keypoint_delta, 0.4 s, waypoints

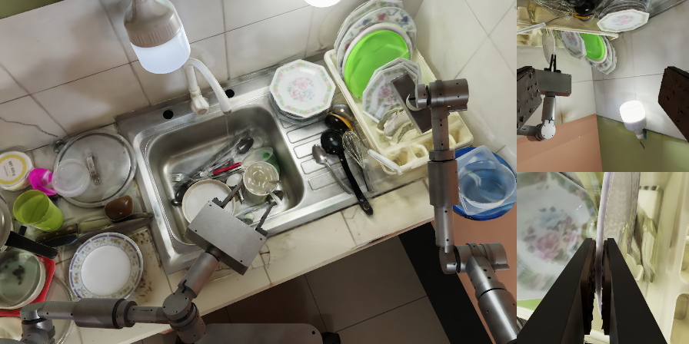R 431 1081 623, 26 88 41, 50 24 -83, 3. L 5 979 325, 48 32 82, -84 -11 53, 77. Camera 1258, 2 93 37, 100 -2 0

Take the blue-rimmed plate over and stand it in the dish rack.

R499500502494496511506502492 L500500500497499502504500497
